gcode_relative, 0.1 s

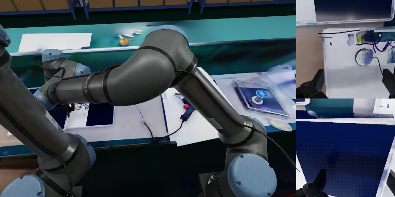R 397 379 44, -29 22 -93, 4 -97 -24, 88. L 403 543 47, 0 -20 -98, 4 -98 20, 87. Camera -120 -7 727, 65 -6 -75, -10 -100 0

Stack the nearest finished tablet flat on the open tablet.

T1 G91 G1 X1.3 Y-6.5 Z0.2
T2 G91 G1 X1.2 Y-6.5 Z-0.1 A0.0 B0.0 C0.0 S87.6
